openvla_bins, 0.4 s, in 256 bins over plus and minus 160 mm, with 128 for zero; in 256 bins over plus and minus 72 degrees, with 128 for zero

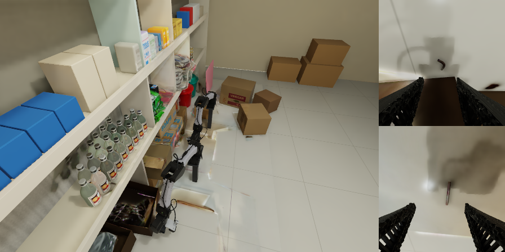R 69 204 1819, -3 80 60, 21 -58 79, 93. L -190 683 1220, -19 76 63, -21 59 -78, 62. Camera 1370, 0 -77 -64

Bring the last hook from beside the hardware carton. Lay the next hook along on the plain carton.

124 136 137 128 129 128 255 124 145 144 128 128 128 172
